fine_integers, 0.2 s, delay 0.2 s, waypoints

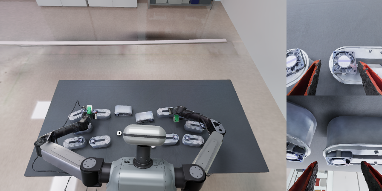R 567 -239 93, 50 6 -86, -18 98 -3, 57. L 503 432 91, 79 2 -61, -1 -100 -4, 57. Camera -129 7 1303, 57 1 -82, 5 -100 2
56749,-23932,9342,-2525,25990,224,5746,50320,43189,9082,-27898,361,-13641,5745

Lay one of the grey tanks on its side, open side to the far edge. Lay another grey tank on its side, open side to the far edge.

56618,-23994,8276,-2564,26015,190,5810,50420,43028,8181,-28067,328,-13696,5780
